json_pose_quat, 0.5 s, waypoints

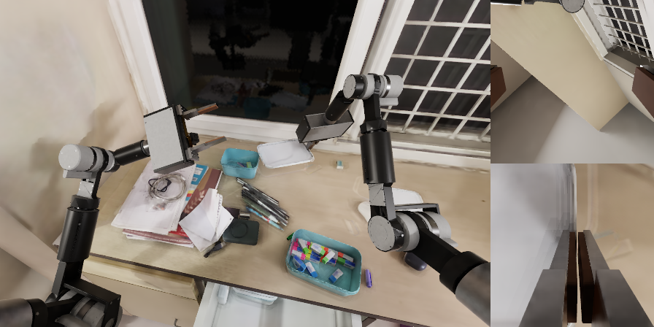R 759 -223 115, 38 9 -92, 24 -97 0, 2. L 582 66 328, 7 -94 34, 80 26 54, 74. Base. Camera 134 2 629, 72 0 -69, 0 -100 0
{"right": {"position": [0.759, -0.223, 0.115], "rotation": [0.024, -0.973, -0.118, -0.197], "gripper": 0.002}, "left": {"position": [0.582, 0.066, 0.328], "rotation": [0.739, 0.500, 0.287, -0.349], "gripper": 0.074}, "base": [0.000, 0.000, 0.000]}

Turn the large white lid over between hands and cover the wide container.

{"right": {"rotation": [0.024, -0.973, -0.119, -0.197], "gripper": 0.000}, "left": {"position": [0.598, 0.126, 0.310], "rotation": [0.718, 0.220, 0.390, -0.533]}}
